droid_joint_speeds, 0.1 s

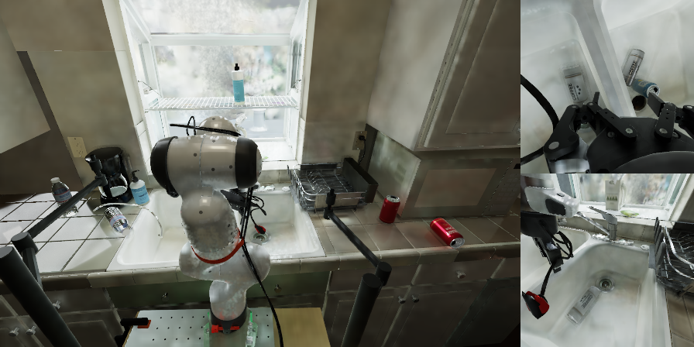R joints -7 -22 3 -155 16 128 2, 361 13 37, -7 20 -98, 30 94 17, 82. Camera -478 -87 735, 88 -2 -48, -3 -100 0

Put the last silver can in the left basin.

[-0.12, 0.24, -0.28, 0.24, -0.09, -0.21, -0.56, 0.06]
